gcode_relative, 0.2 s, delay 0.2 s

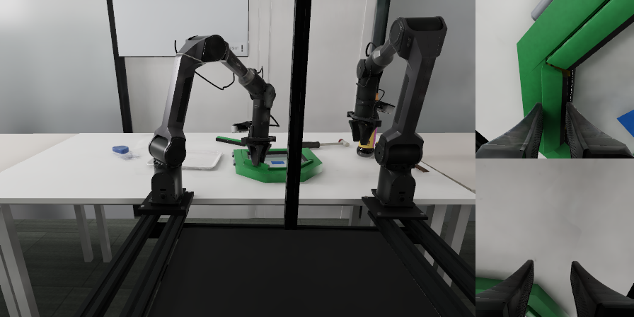R 234 -286 117, -1 0 -100, -98 -21 1, 38. L 204 52 52, -15 6 -99, 76 -63 -16, 22. Camera -757 90 386, 95 3 -32, 3 -100 -1

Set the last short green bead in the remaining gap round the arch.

T1 G91 G1 X0.0 Y0.0 Z0.0 A0.0 B0.0 C0.0 S38.3
T2 G91 G1 X0.3 Y0.0 Z-0.1 A0.0 B0.0 C0.0 S8.5
